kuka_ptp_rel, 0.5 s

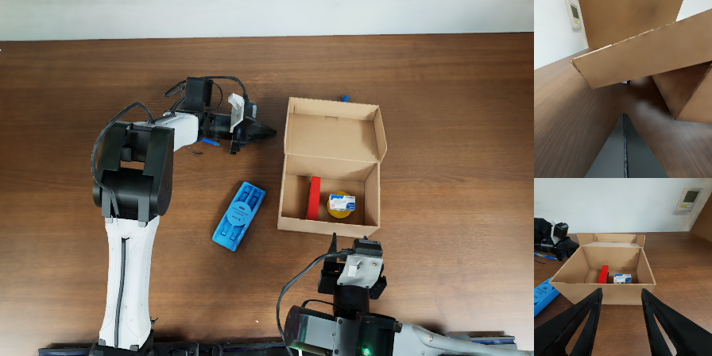R joints 75 68 20 -26 71 71, 196 -126 129, 94 -14 -32, -14 -99 2, 51. L joints -10 149 97 -7 78 57, 466 4 32, -6 -98 -18, -100 5 5, 0. Camera 70 29 791, 35 -2 -94, -2 -100 1

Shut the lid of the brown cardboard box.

R: PTP_REL {A1 0.00, A2 -0.05, A3 -0.03, A4 0.03, A5 0.00, A6 -0.27}
L: PTP_REL {A1 -0.01, A2 -0.24, A3 0.06, A4 -0.83, A5 -0.40, A6 0.31}
